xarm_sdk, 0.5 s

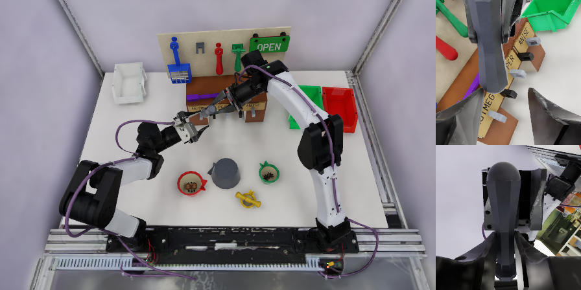R 355 57 249, -20 85 -48, -70 -47 -54, 20. L 356 92 193, 52 -85 3, -72 -46 -51, 49. Camera -166 14 957, 49 3 -87, 1 -100 -3
right.set_servo_cartesian([355.4, 56.8, 248.9, -131.7, 43.8, -18.5])
right.set_gripper_position(201)
left.set_servo_cartesian([356.2, 91.5, 193.4, -86.1, -59.0, -151.9])
left.set_gripper_position(497)

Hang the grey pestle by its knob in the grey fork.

right.set_servo_cartesian([351.7, 58.6, 250.1, -131.2, 44.1, -17.4])
right.set_gripper_position(49)
left.set_servo_cartesian([367.4, 85.7, 203.4, -83.8, -57.8, -153.2])
left.set_gripper_position(499)
